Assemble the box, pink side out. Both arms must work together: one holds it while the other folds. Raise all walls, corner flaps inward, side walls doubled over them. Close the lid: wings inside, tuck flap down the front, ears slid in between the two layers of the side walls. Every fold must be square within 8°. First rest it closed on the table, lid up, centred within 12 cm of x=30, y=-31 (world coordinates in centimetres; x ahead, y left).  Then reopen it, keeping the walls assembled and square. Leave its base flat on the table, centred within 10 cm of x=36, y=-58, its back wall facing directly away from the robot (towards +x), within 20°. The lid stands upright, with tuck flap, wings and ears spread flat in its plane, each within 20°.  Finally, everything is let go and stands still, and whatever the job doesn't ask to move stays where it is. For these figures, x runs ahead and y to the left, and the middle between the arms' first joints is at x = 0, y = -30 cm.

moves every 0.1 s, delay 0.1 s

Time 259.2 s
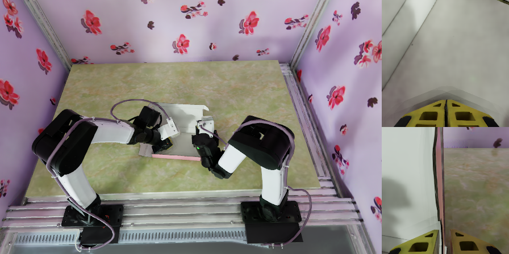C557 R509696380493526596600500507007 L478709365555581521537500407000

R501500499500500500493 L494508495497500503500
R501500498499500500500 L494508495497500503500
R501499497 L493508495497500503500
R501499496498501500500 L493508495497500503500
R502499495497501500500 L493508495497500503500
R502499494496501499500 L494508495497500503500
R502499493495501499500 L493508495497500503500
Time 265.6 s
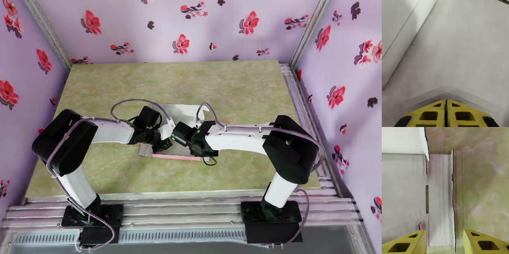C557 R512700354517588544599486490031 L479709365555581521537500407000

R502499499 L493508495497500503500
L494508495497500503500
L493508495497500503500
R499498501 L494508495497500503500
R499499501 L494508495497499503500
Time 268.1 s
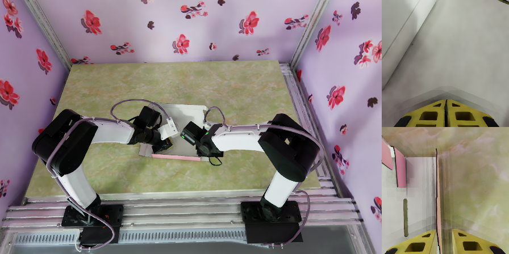C557 R517708358514589544599490488012 L479709365555581521537500407000

R496501501 L493508495497500503500
R497501500500499502495 L493508495497500503500
R499500500500500501495 L494508495497500503500
R500498499500500505493 L494508495497500503500
R500495500501500509500 L493508495497500503500
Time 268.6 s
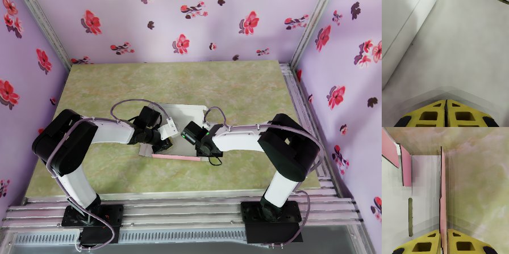C557 R516709358511589544599493490002 L479709365555581521537500407000

R499492500502500517500 L493508495497500503500
R498489500503500522500 L493508495497499504500
R497487500503500525500 L493508495497499503500
R495484501503500526500 L493508495497500503500
R493485501503500526500 L494508494497500503500
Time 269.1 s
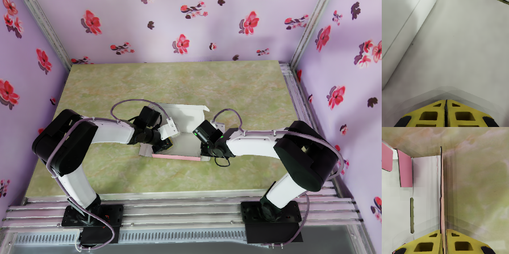C557 R517708358492589545598514489001 L479709365555581521537500407000

R492485501503500526500 L494508494497500503500
R491486501502500523514 L494508495497500503500
R489486501502500520506 L493508495497500503500
R486486502502500515509 L493508495497499503500
R482482504503500512505 L493508495497499503500
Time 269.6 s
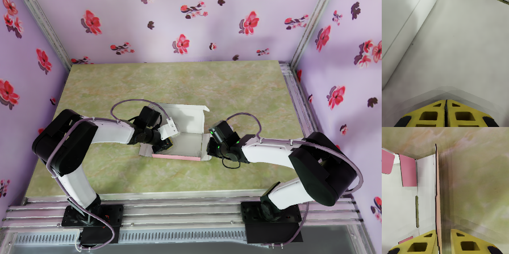C557 R518708357474585545593535488008 L479709365555581521537500407000

R479478507504500510525 L493508495497499504500
R477477507504501508520 L493508495497500503500
R475477508505501509525 L494508494497500503500
R474478509505501509515 L494508494497500503500
R477485508506502511511 L494508494497500503500
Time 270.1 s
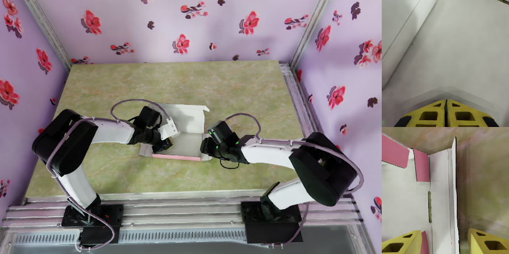C557 R514706356469584545591540489043 L479709365555581521537500407000

R478490508507503513500 L494508495497500503500
R477492508507503513500 L493508495497500503500
R480496505506503512500 L493508495497500503500
R477491506505503510500 L493508495497499503500
R475485507505502510500 L493508495497499504500
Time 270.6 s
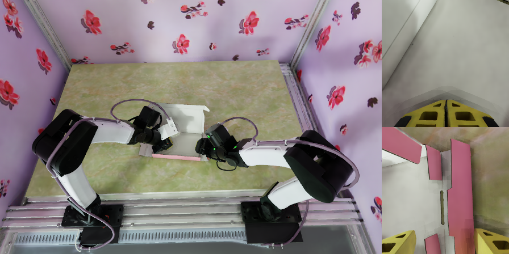C557 R510707356464580548588547489050 L479709365555581521537500407000

R478484507504502508500 L493508495497499504500
R482483507503502507500 L493508494497500503500
R487478507503502506500 L494508494497500503500
R492473508503502506500 L494508494497500503500
R493469507503501505500 L494508494497500503500
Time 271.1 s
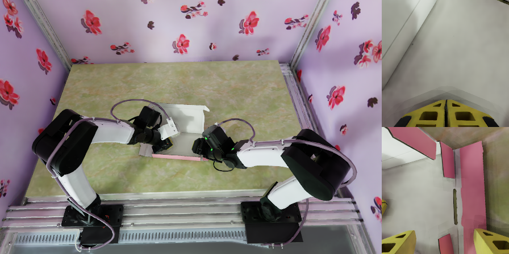C557 R507706357461578550586550489050 L479709365555581521537500407000

R493466506503501505500 L494508494497500503500
R489468505502501505500 L494508494497500503500
R487474505502501504500 L494508494497500503500
R483481504501501504500 L494508494497500503500
R480485504502501504500 L493508495497500503500
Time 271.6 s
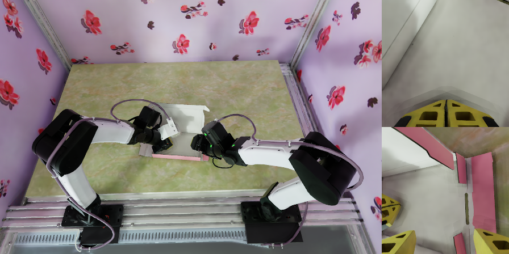C557 R505701358460577550585551490050 L479709365555581521537500407000

R477488505502501503500 L493508494497500503500
R477492506501502502500 L493508495497500503500
R480492509502504503500 L493508495497499503500
R481491510503504503500 L493508495497499504500
R485488510504504504500 L493508495497499504500
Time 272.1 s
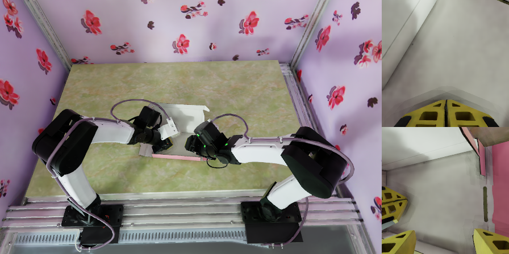C557 R500702356460578547586550490050 L479709365555581521537500407000

R486484511505504504500 L493508495497500503500
R492478511506504505500 L494507494497500503500
R497474510506503505500 L494508494497500503500
R507476509505503505492 L494508494497500503500
R516476507505503505492 L494508494497500503500
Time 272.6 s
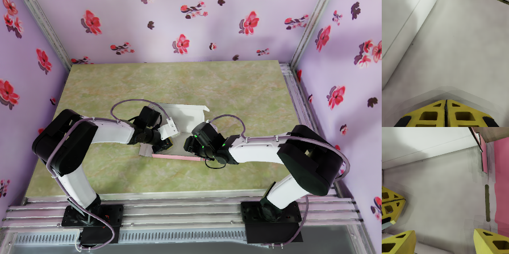C557 R499702357460578548586550490048 L479709365555581521537500407000

R523483503504502504489 L494508494497500503500
R526494498502500502493 L494508494497500503500
R518497496501499501494 L493508494497500503500
R510495496501498502500 L493508495497500503500
R501491498502497503500 L493508495497499503500
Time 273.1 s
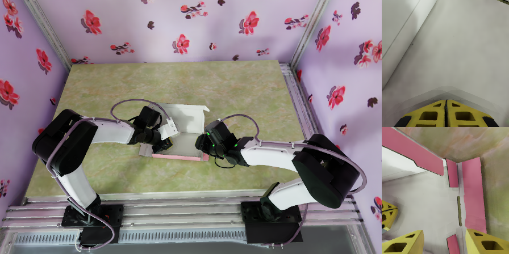C557 R509701358462577552585551487035 L479709365555581521537500407000

R498490499502498503500 L493508495497499503500
R497489500502498503500 L493508495497499503500
R497489500502498503500 L493508494497500503500
R497489500502499503500 L493508494497500503500
R497489500502499503500 L493508494497500503500
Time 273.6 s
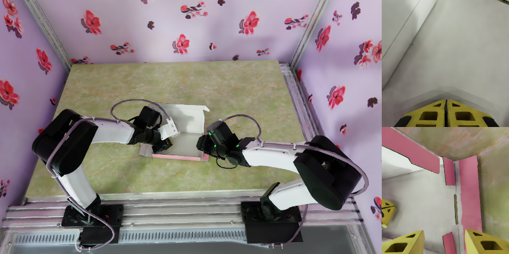C557 R510701358461577551585551488034 L479709365555581521537500407000

R497491500502499502500 L493508495497499503500
R498495500 L493508495497499504500
R499498500 L493508495497500504500
L494508494497500503500
L494508494497500503500
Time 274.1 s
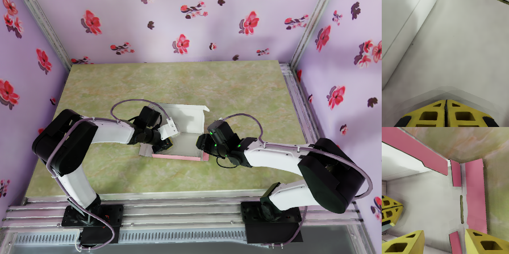C557 R509699358459575552584553489034 L479709365555581521537500407000

R499498500 L494508494497500503500
R499498501 L494508494497500503500
R499498501 L494508494497500503500
R499498501 L493508494497500503500
R499498501 L493508495497500503500
R499498501 L493508494497500503500
R499498501 L493508494497500503500
R500499501499501498500 L493508495497499504500
R501499502497502496500 L493508495497499504500
R503500503492503490500 L493508495497500503500
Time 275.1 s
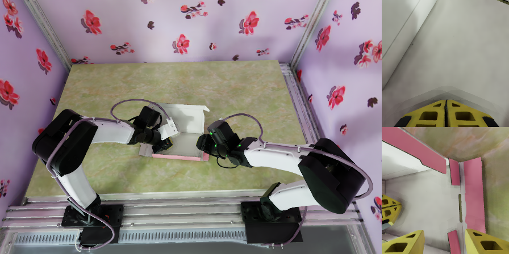C557 R509699357460576551584552489034 L479709365555581521537500407000

R505503503488505485500 L494508494497500503500
R510510502483506479500 L494508494497500503500
R517520497479508474500 L494508494497500503500
R522524493478509471500 L494508494497500503500
R525523491477509469500 L494508494497500503500
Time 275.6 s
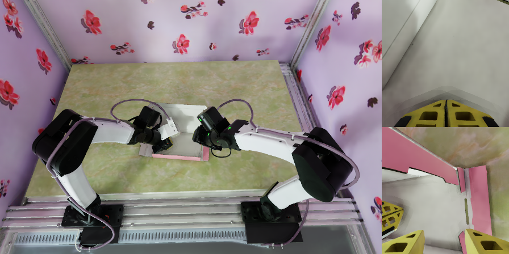C557 R507695361472587541591538482034 L479709365555581521537500407000

R526521490478509470500 L493508494497500503500
R527520490479509470500 L493508495497500503500
R526519489483508474500 L493508494497500503500
R525518488486507478500 L493508495497499503500
R522520489491505483500 L493508495497499504500
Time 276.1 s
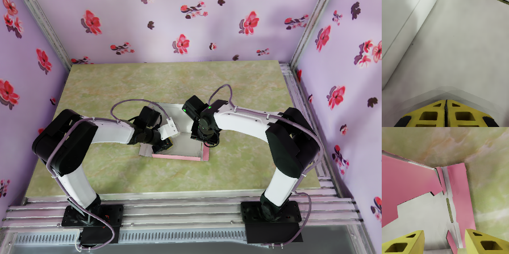C557 R509697362497597523595510471034 L479709365555581521537500407000

R518522491494504487500 L493508495497499504500
R514527495496504489500 L493508494497500503500
R511532496496504490500 L494508494497500503500
R510535497497503491500 L494508494497500503500
R509535497498503492500 L494508494497500503500
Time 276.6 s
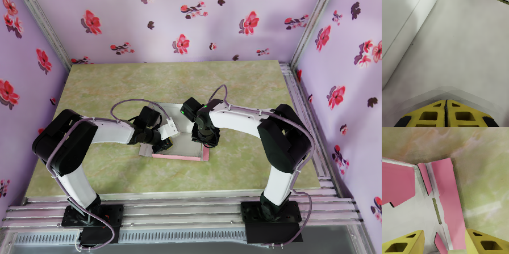C557 R511702361504598517595501469034 L479709365555581521537500407000

R509528498499503493500 L494508494497500503500
R509522498499503493500 L494508494497500503500
R509518498499503493500 L494508494497500503500
R510518497499503493500 L493508494497500503500
R511518497499503493500 L494508494497500503500
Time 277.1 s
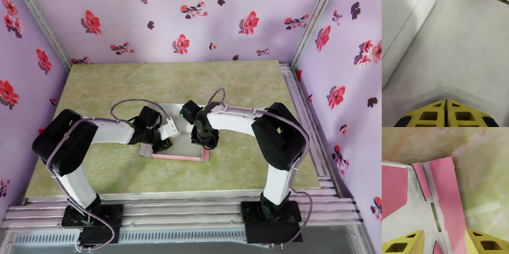C557 R510705361504598518595502469034 L479709365555581521537500407000

R511518496499503492500 L493508494497500503500
R510515496498503493500 L493508495497500503500
R507509497499502495500 L493508495497499503500
R504502499 L493508495497499504500
R503500500 L493508495497499504500
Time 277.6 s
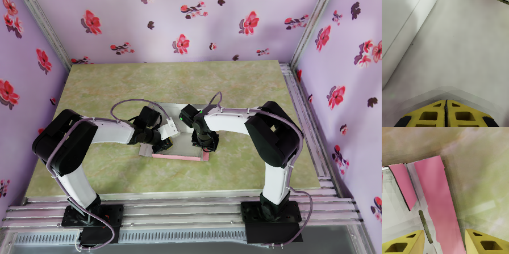C557 R513709361510598517594496467034 L479709365555581521537500407000

L493508495497500503500
L494508494497500503500
L494508494497500503500
L494508494497500503500
R500500499 L494508494497500503500
R500501499 L494508494497500503500
R500503498 L493508495497500503500
R500505498 L494508494497500503500
R499506498 L493508494497500503500
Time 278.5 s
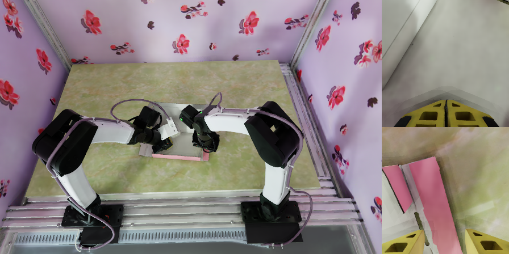C557 R514710360511598516594495467034 L479709365555581521537500407000

R499506499 L493508495497499503500
R498504500 L493508495497499503500
R498503501 L493508495497499504500
R498503500 L493508494497500503500
R499503500 L494508494497500503500
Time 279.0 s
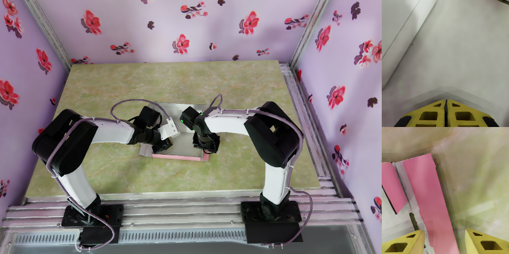C557 R514711360511598517594495467034 L479709365555581521537500407000

R499503499 L494508494497500503500
R499503499 L494508494497500503500
R499503499 L494508495497500503500
R499503499500500500492 L493508494497500503500
R499502499499500500492 L493508494497500503500
R500502499499500500495 L493508495497499503500
R501502499 L493508495497499504500
R501502499 L493508495497499504500
R502502499 L494508494497500503500
R501502499 L494508494497500503500
R501502499 L494508494497500503500
R501502499 L494508494497500503500
R501502499 L494508494497500503500
R500502499 L494508494497500503500
R500502498499500500495 L494508494497500503500
R500502498499500500495 L494508494497500503500
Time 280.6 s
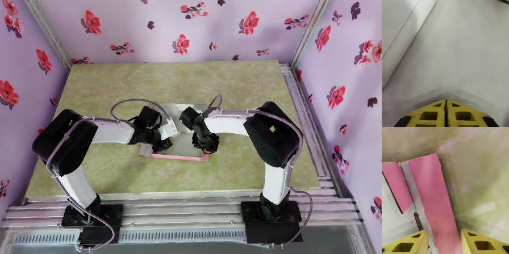C557 R513711360510598518594496467026 L479709365555581521537500407000

R500501499 L494508494497500503500
R500501499499500500506 L493508494497500503500
R500502499 L493508494497500503500
R500502498 L493508495497499503500
R500502498 L493508495497499503500
R500502499 L493508495497499503500
R500502499 L493508494497500503500
R500502499 L493508495497500503500
R499502498 L493508494497500503500
R499502498 L493508495497499503500
R499502498 L493508495497499504500
R500501499 L493508495497499504500
L493508494497500503500
L494508494497500503500
R499502499 L494508494497500503500
R499502498 L494508494497500503500
R499502499 L494508494497500503500
R500502499 L494508494497500503500
L493508494497500503500
R499502498 L493508494497500503500
R499502498 L493508494497500503500
R499502499 L493508495497500503500
R500502499 L493508495497499504500
R500501499499500502500 L493508495497499504500
R499501499499500503500 L493508495497499503500
R499500498500499507500 L494508494497500503500
R500500497500499510500 L494508494497500503500
R500499498500499514500 L494508494497500503500
R499499499500499516500 L494508494497500503500
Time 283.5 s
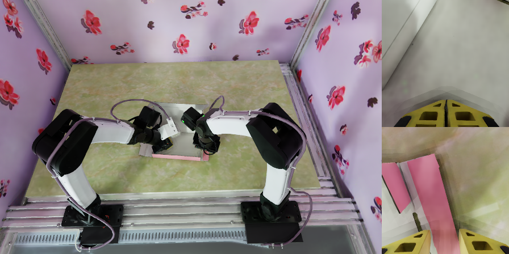C557 R513711360506598519594500467023 L479709365555581521537500407000

R498498499500499516500 L494508494497500503500
R497496498500498516500 L494508494497500503500
R497495498501498516500 L494508494497500503500
R497494498501497517500 L494508494497500503500
R497494498501497517500 L494508494497500503500
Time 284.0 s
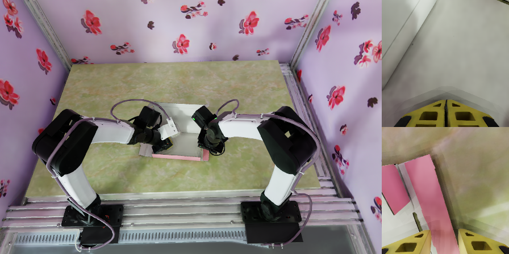C557 R513711360487597520591519465022 L479709365555581521537500407000

R496493498501496517500 L493508494497500503500
R497493498502496516500 L493508494497500503500
R497493497502496516500 L493508495497499503500
R497493497502496516500 L493508495497499503500
R497492497502496516500 L493508495497500503500
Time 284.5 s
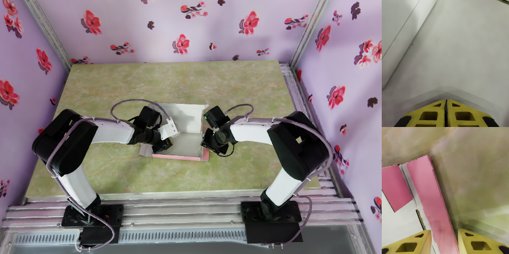C557 R514711360471593521587535464022 L479709365555581521537500407000

R497492497502496514500 L493508494497500503500
R497492497503496512500 L493508495497500503500
R497493497503496509500 L493508495497499504500
R497493498503496506500 L493508495497499504500
R497493498502496504500 L493508495497499503500
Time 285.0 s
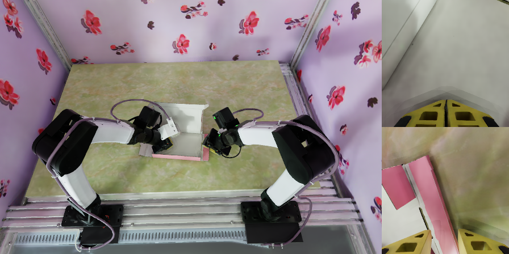C557 R514710360458588522581547464022 L479709365555581521537500407000

R497493498502496503500 L494508494497500503500
R497493497502496503500 L494508494497500503500
R497493497502496503500 L494508494497500503500
R497494497502497503500 L494508494497500503500
R497494498501498502500 L494508494497500503500
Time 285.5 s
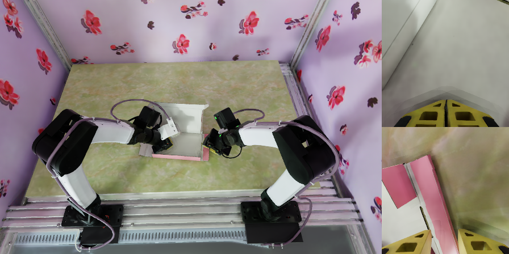C557 R514710360457588522581548466022 L479709365555581521537500407000

R497494499 L494508494497500503500
R498494500 L493508494497500503500
R498494501 L493508494497500503500
R499494502 L493508494497500503500
R498494504 L493508495497500503500
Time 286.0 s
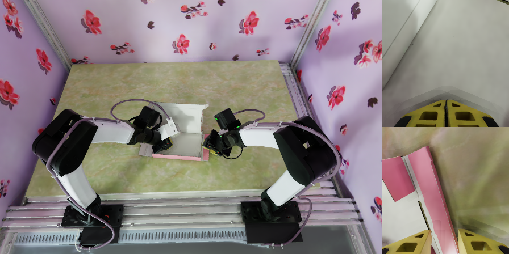C557 R514710358456588520581548466022 L479709365555581521537500407000

R498495505 L493508495497499504500
R498496504 L493508495497499504500
R498496504 L493508495497499503500
R498496504 L494508494497500503500
R499497504 L494508494497500503500
R499498504 L494508494497500503500
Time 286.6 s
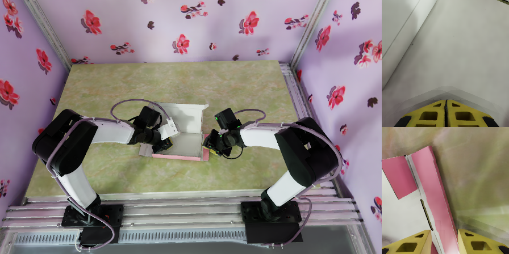C557 R514709358456587521581549467022 L479709365555581521537500407000

R499498504 L494508494497500503500
R499498504 L494508494497500503500
R499498504 L494508494497500503500
R498498504 L494508494497500503500
R498498503 L494508494497500503500
R499498503 L493508495497500503500
R500499502 L493508494497500503500
R500500502 L493508495497499503500
L493508495497499503500
L493508495497499504500
R500499501501500500514 L493508494497500503500
R501497501 L494508494497500503500
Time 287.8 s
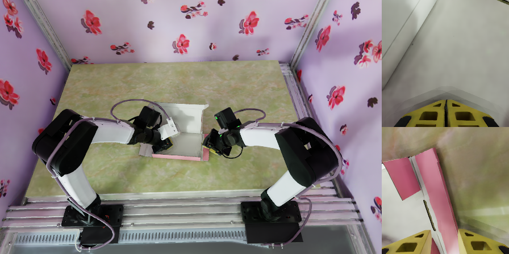C557 R513709359455587521580549467028 L479709365555581521537500407000

R502494502 L494508494497500503500
R502492501501500500492 L493508494497500503500
R501491501500500496500 L494508494497500503500
R502493500499500492500 L494508494497500503500
R502498499497500485506 L493508495497499503500
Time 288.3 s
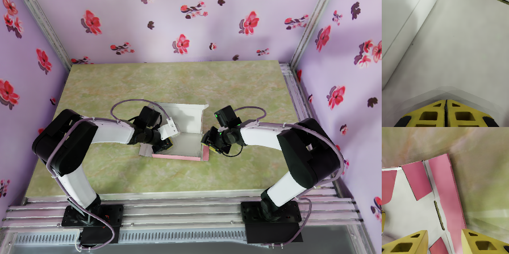C557 R512705362455586524580551468028 L479709365555581521537500407000

R502504496495500479506 L493508494497500503500
R504511494493500476506 L493508494497500503500
R508520492491502473500 L493508495497499503500
R515526489490503476500 L493508495497499504500
R517527488491503479500 L493508495497499504500
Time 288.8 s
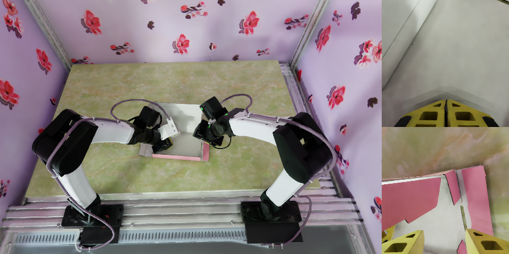C557 R507701365468591525588538472035 L479709365555581521537500407000

R519524488492503484500 L494508494497500503500
R516522489494503488500 L494508494497500503500
R514518490494502491500 L494508494497500503500
R512517490495501492500 L494508494497500503500
R512517490494501492500 L494508494497500503500
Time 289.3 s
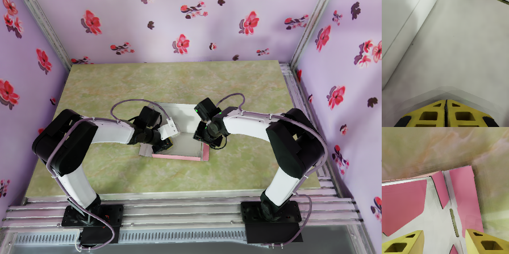C557 R508704364477594523590530469035 L479709365555581521537500407000

R512517490494501492500 L494508494497500503500
R512517490494501492500 L494508494497500503500
R511516490494501492500 L494508494497500503500
R510514490495501493500 L494508494497500503500
R507508493497500496500 L493508494497500503500
R504503496 L493508494497500503500
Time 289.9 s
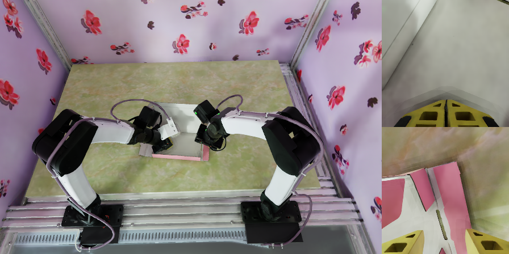C557 R510707362482596519592523468035 L479709365555581521537500407000

R502502498 L493508494497500503500
R502502498 L493508495497499503500
R501502499 L493508495497499504500
R501502499 L493508495497499504500
R501502499 L493508494497500503500
R501502499 L494508494497500503500
R501502498 L494508494497500503500
R502502498 L494508494497500503500
R502502498 L494508494497500503500
R501501498 L494508494497500503500
L494508494497500503500
L494508494497500503500
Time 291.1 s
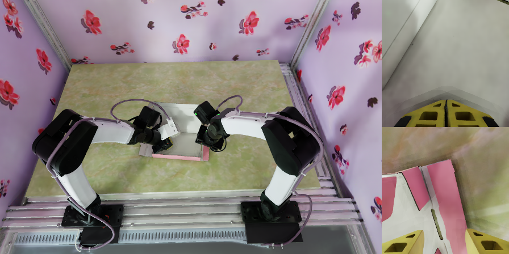C557 R511708362483597519592522467035 L479709365555581521537500407000

L493508494497500503500
R499500500 L493508494497500503500
L493508494497500503500
R498500500 L493508494497499503500
R498501500 L493508495497499504500
R498502500 L493508495497499504500
R498503500 L494508494497500503500
R498505500 L494508494497500503500
R498506500 L494508494497500503500
R497505501 L494508494497500503500
R496503502 L494508494497500503500
R496501503 L494508494497500503500
R497501503 L494508494497500503500
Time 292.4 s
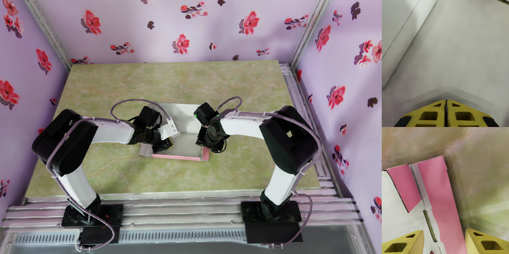C557 R512710361485597517592520467035 L479709365555581521537500407000

R499500504 L494508494497500503500
R499499505503500502500 L494508494497500503500
R499498506503500502500 L493508494497500503500
R498497506503500503500 L493508494497500503500
R498497506503500503500 L493508495497499503500
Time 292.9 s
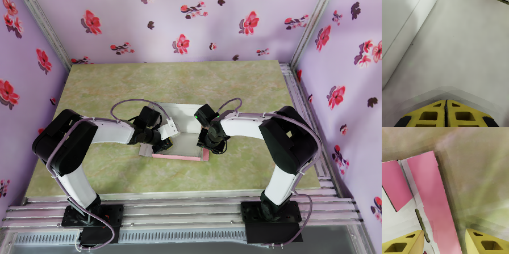C557 R513711359486598516592519467035 L479709365555581521537500407000

R498497506503500503500 L493508495497499504500
R498497506503500503500 L493508494497499503500
R498497506503500503500 L494508494497500503500
R498497506503500503500 L494508494497500503500
R498497506503500503500 L494508494497500503500
R498497506503500502500 L494508494497500503500
R498498505503499501500 L494508494497500503500
R498498504 L494508494497500503500
R498498503 L494508494497500503500
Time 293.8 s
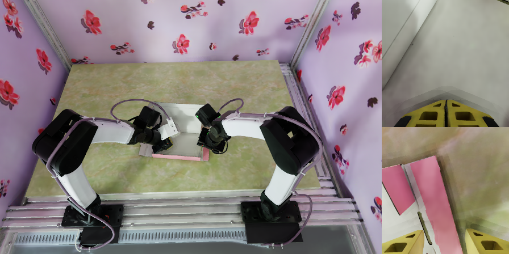C557 R513711360484597517592521467035 L479709365555581521537500407000

R499498502 L494508494497500503500
R499498501 L493508494497500503500
L493508495497499503500
L493508495497499503500
L493508494497500503500
R500497500 L493508494497500503500
R500495500 L493508494497500503500
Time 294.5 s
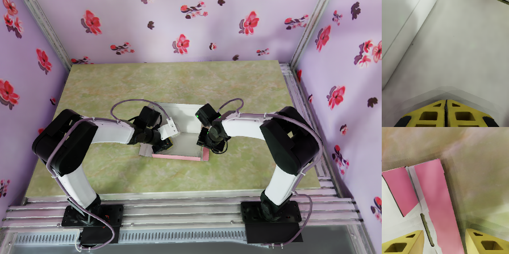C557 R513711361483597519592522468035 L479709365555581521537500407000

R500492500 L493508495497499503500
R500489499500500499500 L493508495497499504500
R500488498500500494500 L493508495497499504500
R499487499501501490500 L493508494497500503500
R499490498502501485500 L494508494497500503500
R501496494502502481500 L494508494497500503500
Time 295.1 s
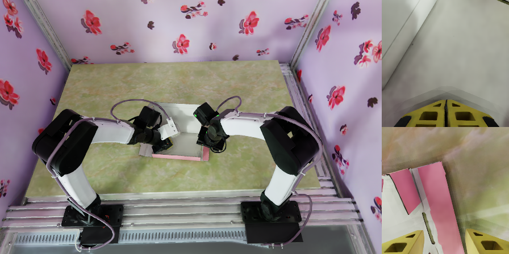C557 R512708362488597521593518469035 L479709365555581521537500407000

R506504492500504480500 L494508494497500503500
R511510492499505480500 L494508494497500503500
R513512494498505484500 L494508494497500503500
R511512496498505489500 L493508494497500503500
R508512497498504492500 L493508494497500503500
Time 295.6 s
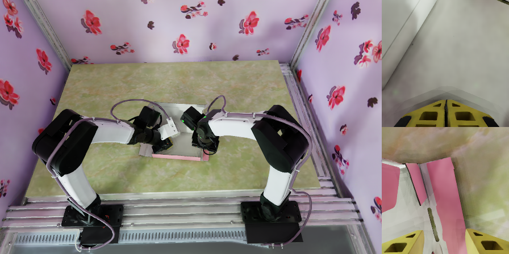C557 R512709361505597525595503470035 L479709365555581521537500407000

R506512497498503494500 L493508494497500503500
R504512496498503496500 L493508494497499503500
R503511496498502497500 L493508495497499504500
R502510496498502497500 L493508495497499504500
R503511495498502496500 L494508494497500503500
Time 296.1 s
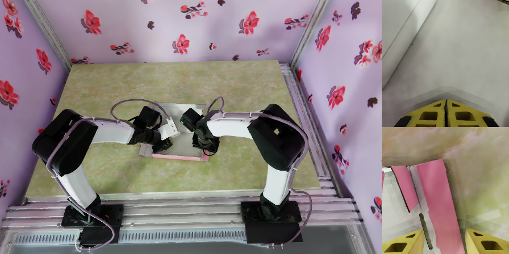C557 R512711361508597525595500469035 L479709365555581521537500407000

R504511495498502496500 L494508494497500503500
R503510496498502497500 L494508494497500503500
R503509496498502497500 L494508494497500503500
R503509496498502497500 L494508494497500503500
R503507496499502498500 L494508494497500503500
